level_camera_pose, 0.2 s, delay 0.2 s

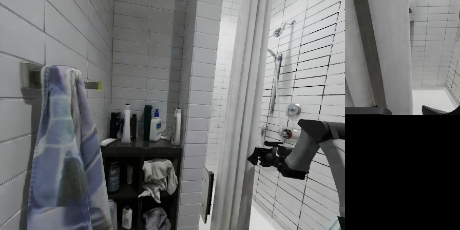R 523 315 803, -19 4 98, 98 2 19, 74. Camera 388, 1 10 99, 100 -8 0
R631579451481504598598502519074

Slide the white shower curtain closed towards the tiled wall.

R628578457481502598598501519029
